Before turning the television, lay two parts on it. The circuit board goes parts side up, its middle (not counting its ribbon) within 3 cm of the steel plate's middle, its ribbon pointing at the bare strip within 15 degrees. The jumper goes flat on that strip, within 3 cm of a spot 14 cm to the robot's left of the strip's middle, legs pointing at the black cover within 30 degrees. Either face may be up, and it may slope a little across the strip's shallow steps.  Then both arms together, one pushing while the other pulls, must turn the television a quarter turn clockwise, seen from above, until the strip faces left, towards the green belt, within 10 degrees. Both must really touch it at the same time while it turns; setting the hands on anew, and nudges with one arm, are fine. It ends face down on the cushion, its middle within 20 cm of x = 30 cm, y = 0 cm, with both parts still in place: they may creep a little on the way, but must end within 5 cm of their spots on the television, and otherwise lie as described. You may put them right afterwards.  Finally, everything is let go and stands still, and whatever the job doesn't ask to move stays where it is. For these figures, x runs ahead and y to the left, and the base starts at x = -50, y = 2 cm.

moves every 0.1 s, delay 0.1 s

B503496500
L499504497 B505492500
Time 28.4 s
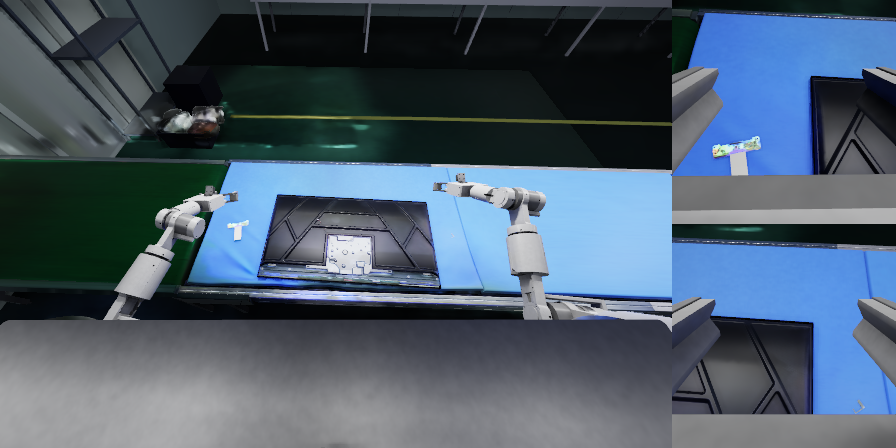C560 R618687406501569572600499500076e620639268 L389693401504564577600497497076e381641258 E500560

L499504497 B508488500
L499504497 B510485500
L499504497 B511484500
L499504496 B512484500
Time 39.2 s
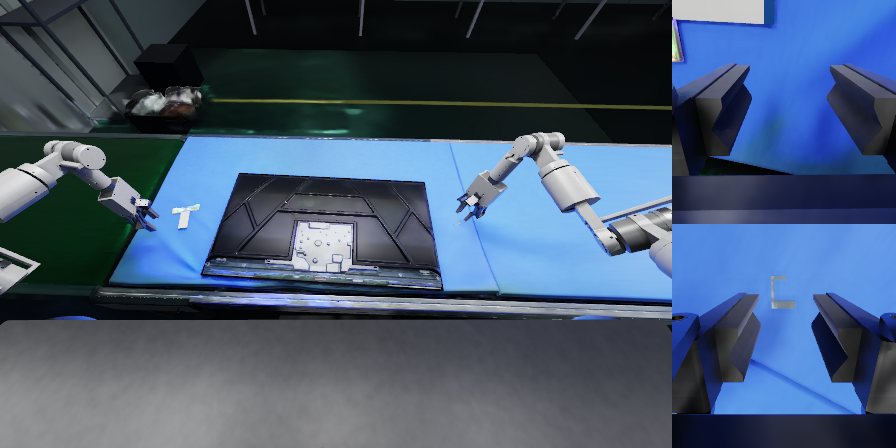C559 R631701376500600500448500586032e653613303 L324695359500600500522500402046e321597284 E500560

R500503500e501504502 L501503500e499504501
R500503500e501505502 L500503500e498504501
R500503500e501506502 L500503500e498504501
R500503500e502506502 L500503500e498505501
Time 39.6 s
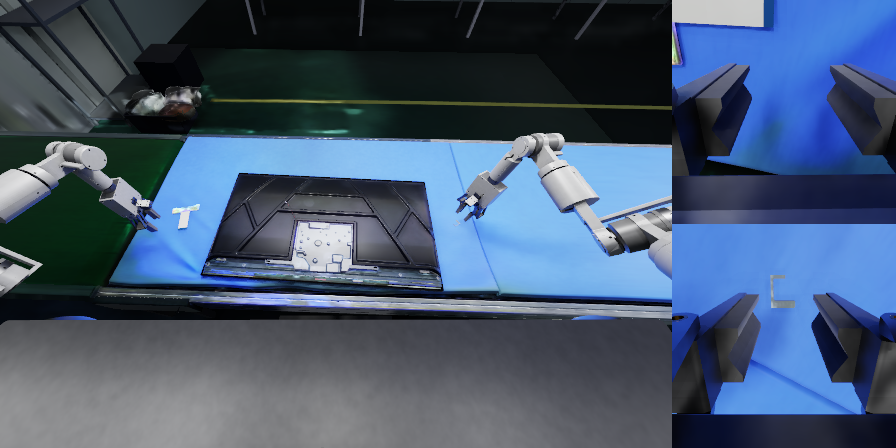C559 R631702376500600500448500586032e653613303 L324696359500600500522500402046e321597284 E500560

R500504500e501505501 L499504501e499504501
R501503500e500503501 L500503500e500503501
R500503500e500504502 L500503500e499504501
R500503500e501505502 L501503500e499504501
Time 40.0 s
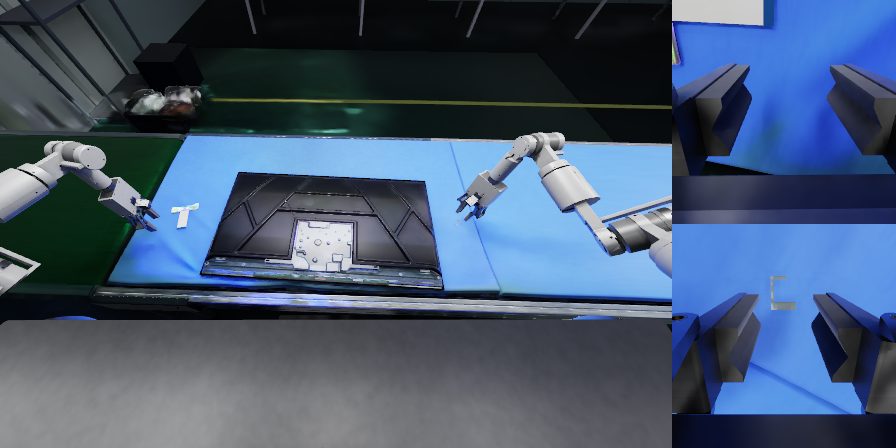C559 R629698379500600500449500586032e651610307 L322691365500600500521500402046e318593291 E500560

R500503501e501505502 L500504500e498504501
R500503500e502506502 L500503500e498504501
R500503500e502506502 L500503500e497505501
R500504500e501505501 L500504500e499505501
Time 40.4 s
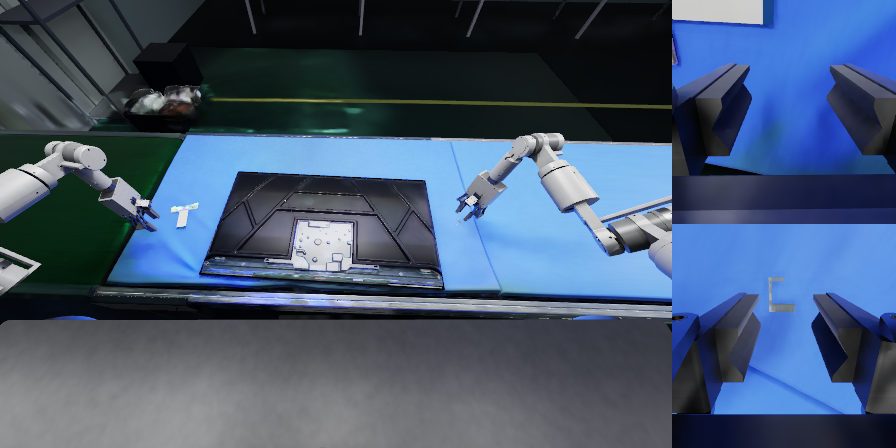C559 R629698379499600500449499586032e650610307 L322692365500600500521500402046e318593291 E500560

Re500502501 L500502500e500502501
Re500502501 Le499501501
Re500502501 Le499501501
Re501502502 Le499502501
Re501502501 Le500502501
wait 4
R501507500499500501500
R502513500
R501518500
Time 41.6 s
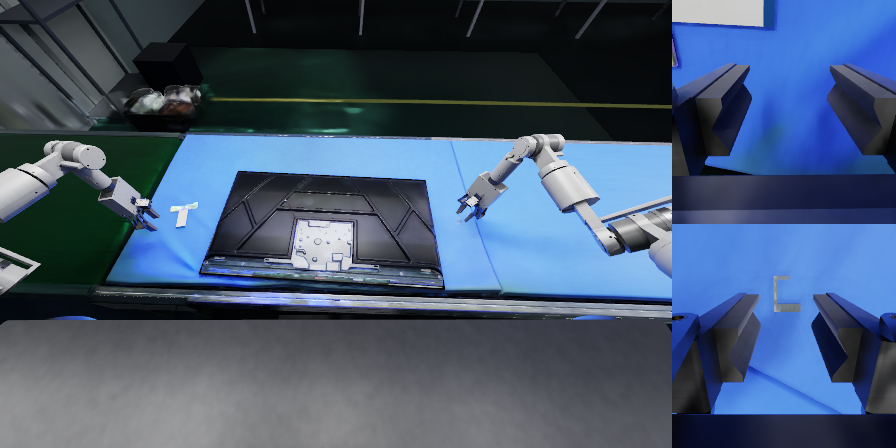C559 R631701380499600499449500586032e651611308 L323693365500600500521500402046e319594291 E500560

R500521499
R500517499
R500511500
R500506500
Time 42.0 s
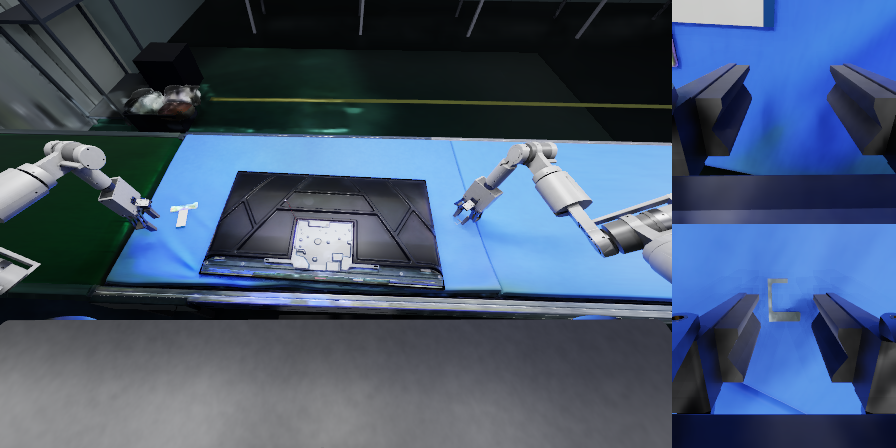C559 R631707380499600499449500586032e649612307 L323693365500600500521500402046e319594291 E500560

R500502500
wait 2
R500502500
R500503500
R499503500
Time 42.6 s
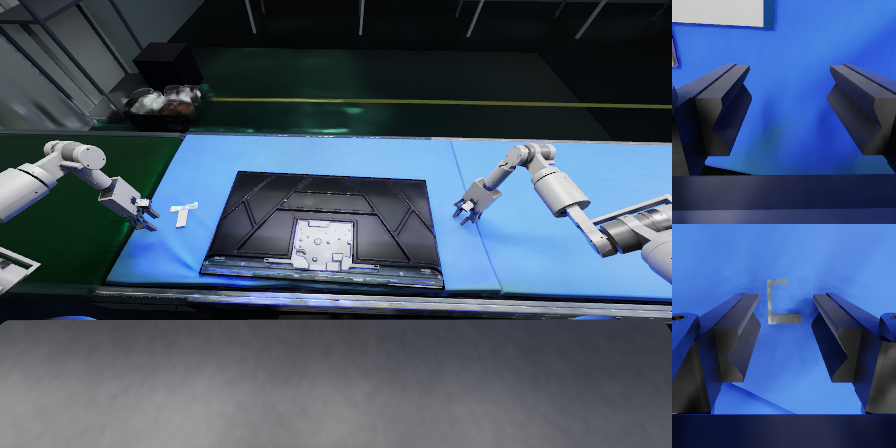C559 R631708380499600499449500586032e649613307 L323693365500600500521500402046e319594291 E500560

R500503500
R500503500
R500503500
R500503500
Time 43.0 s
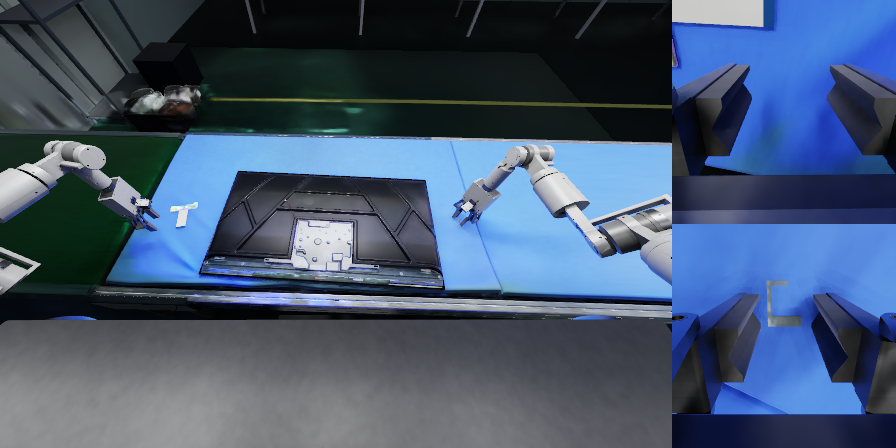C559 R631709380499600499449500586032e649613307 L323693365500600500521500402046e319594291 E500560

R500503500
R500503500
R500503500
R500503500
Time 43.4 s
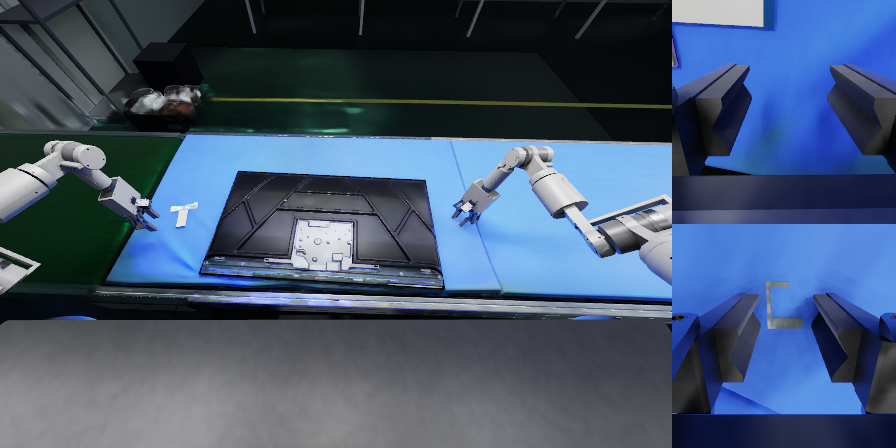C559 R631710380499600499449500586032e648613307 L323693365500600500521500402046e319594291 E500560

R500500500
hold
hold
hold
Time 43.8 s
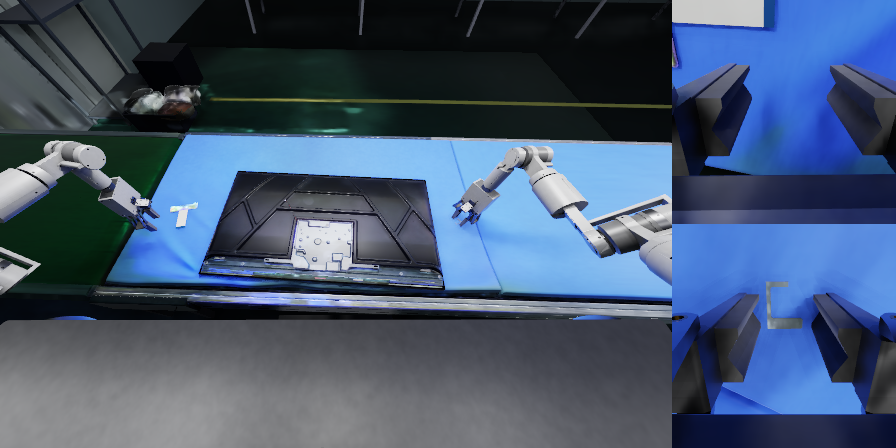C559 R631710380499600499449500586032e648613307 L323693365500600500521500402046e319594291 E500560

R500500500500500500495
R500500500500500500495
R500501500500500500495
R500501500500500500495
R500501501500500500495
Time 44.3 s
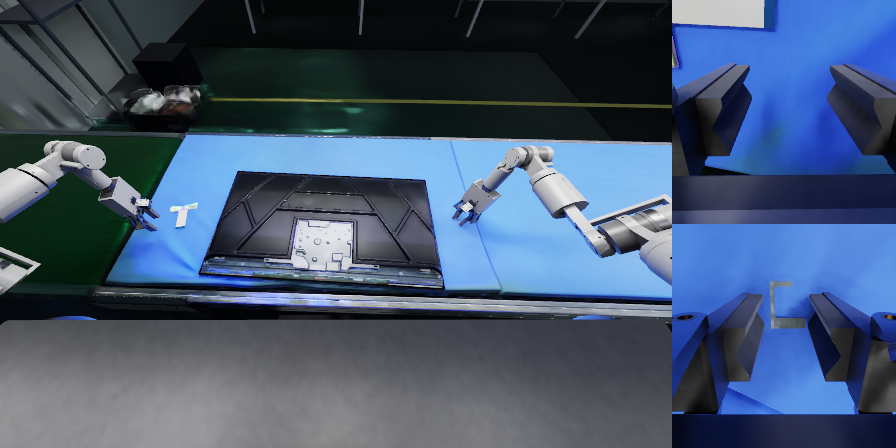C559 R631710380499600499449500586027e648613307 L323693365500600500521500402046e319594291 E500560

R500500501500500500495
R500500501500500500495
R500501501500500500495
R499501501501500500495
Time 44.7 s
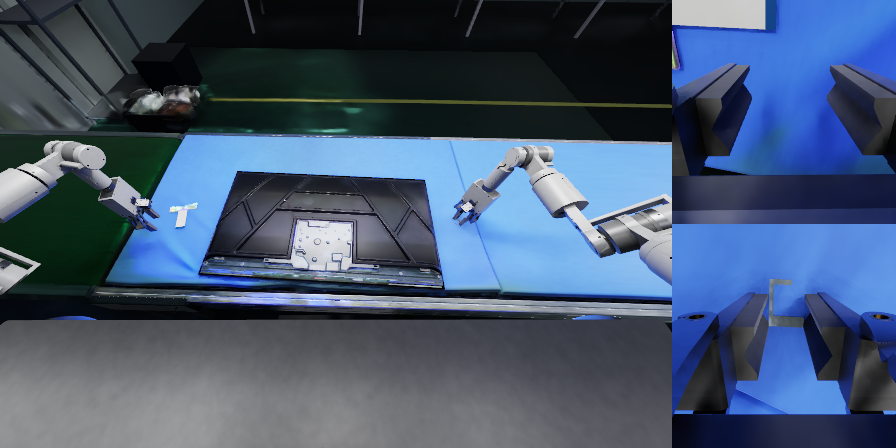C559 R631710380499600499450500586021e648613308 L323693365500600500521500402046e319594291 E500560

R499501501501500500495
R500501501500499500495
R499500501500499500495
R499501501500500500508
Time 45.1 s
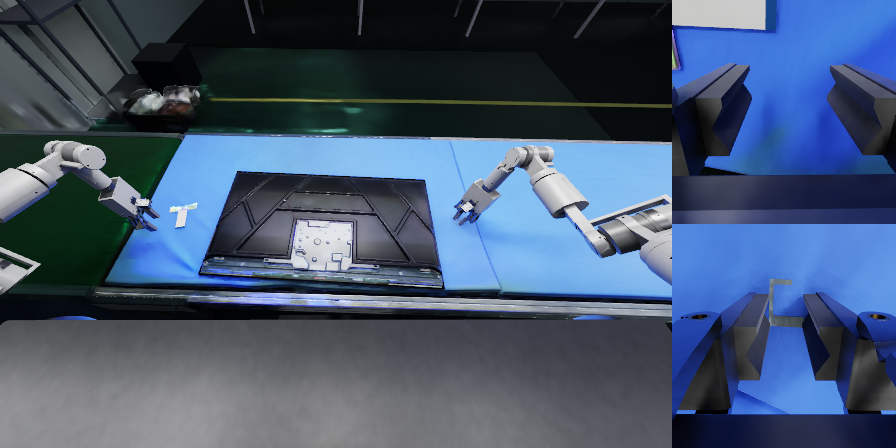C559 R631710380499600499449500586020e648613307 L323693365500600500521500402046e319594291 E500560

R500501501
R499499501
R499499501
R500500500
hold
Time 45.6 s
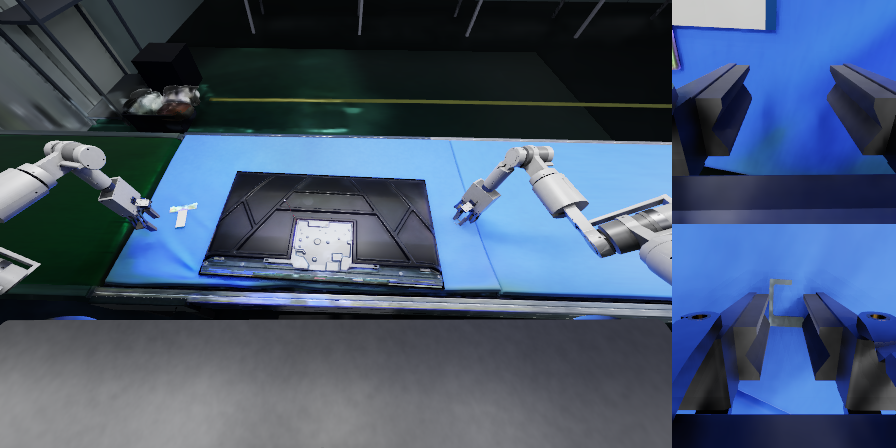C559 R631710380499600499449500586020e648613307 L323693365500600500521500402046e319594291 E500560

hold
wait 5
R499495499
R499489498
R499478495
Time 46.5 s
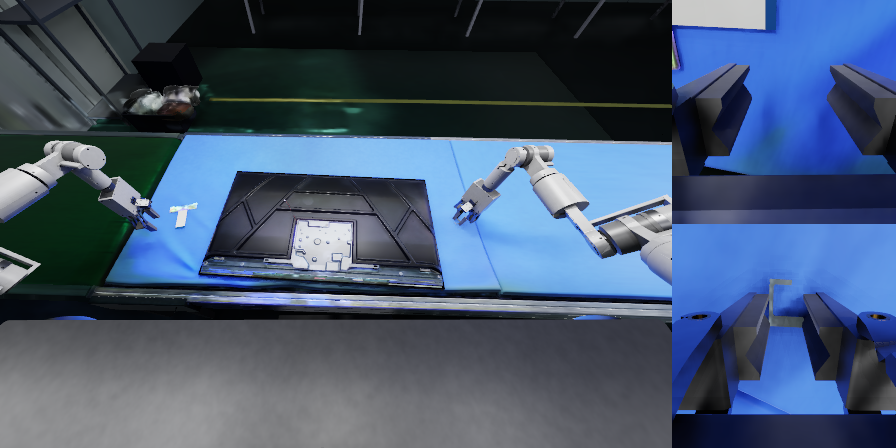C559 R630708379499600499449500586020e649613307 L323693365500600500521500402046e319594291 E500560

R499468492
R499467492
R499470492
R499479495
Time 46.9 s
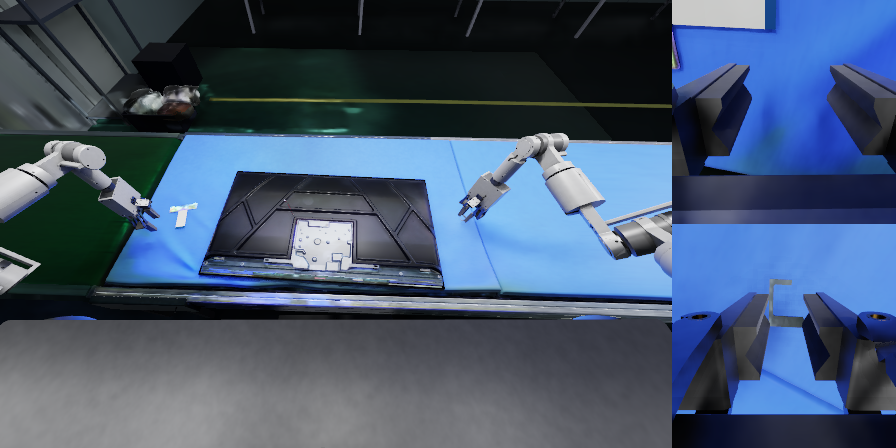C559 R630696376499600499449500586020e654611305 L323693365500600500521500402046e319594291 E500560

R500488497
R500495499
hold
hold
